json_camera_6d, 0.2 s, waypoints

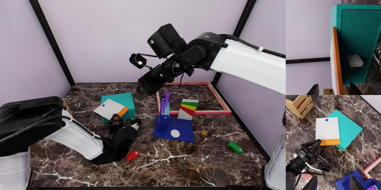R 1 -30 469, -54 31 78, 58 -53 62, 45. L -132 120 612, -26 -53 81, 7 83 56, 42. Camera 581, -1 -76 -65
{"right": {"position": [0.001, -0.030, 0.469], "rotation": [-0.603, -0.791, -0.105, 0.583, -0.527, 0.619], "gripper": 0.045}, "left": {"position": [-0.132, 0.120, 0.612], "rotation": [0.965, -0.196, 0.177, 0.065, 0.827, 0.558], "gripper": 0.042}}

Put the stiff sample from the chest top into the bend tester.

{"right": {"position": [0.001, -0.029, 0.469], "rotation": [-0.607, -0.788, -0.104, 0.576, -0.527, 0.625], "gripper": 0.046}, "left": {"position": [-0.133, 0.121, 0.624], "rotation": [0.973, -0.156, 0.171, 0.040, 0.841, 0.539], "gripper": 0.042}}
